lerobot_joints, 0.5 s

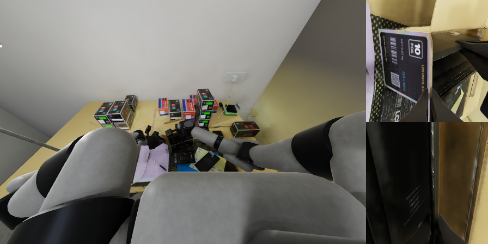R joints -21 4 -54 -82 -66 32 -72, 518 72 91, 19 7 -98, 91 35 20, 5. L joints 1 63 -21 -108 112 36 5, 447 185 125, 42 -65 -64, 23 -60 77, 2. Torso joints 710. Base. Camera 64 58 702, 69 0 -72, 0 -100 0
{"right_j1.pos": -20.6, "right_j2.pos": 3.8, "right_j3.pos": -53.8, "right_j4.pos": -81.6, "right_j5.pos": -66.2, "right_j6.pos": 32.4, "right_j7.pos": -72.2, "right_grip.pos": 5, "left_j1.pos": 0.9, "left_j2.pos": 62.8, "left_j3.pos": -21.1, "left_j4.pos": -107.7, "left_j5.pos": 111.9, "left_j6.pos": 35.5, "left_j7.pos": 5.2, "left_grip.pos": 2, "t1.pos": 709.7, "forward.pos": 0.0, "left.pos": 0.0, "turn_left.pos": 0.0}

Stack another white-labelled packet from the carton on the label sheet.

{"right_j1.pos": -25.6, "right_j2.pos": 13.4, "right_j3.pos": -56.4, "right_j4.pos": -102.2, "right_j5.pos": -64.8, "right_j6.pos": 38.4, "right_j7.pos": -80.1, "right_grip.pos": 0, "left_j1.pos": 0.9, "left_j2.pos": 62.8, "left_j3.pos": -21.1, "left_j4.pos": -107.7, "left_j5.pos": 111.9, "left_j6.pos": 35.5, "left_j7.pos": 5.2, "left_grip.pos": 1, "t1.pos": 709.7, "forward.pos": 0.0, "left.pos": 0.0, "turn_left.pos": 0.0}
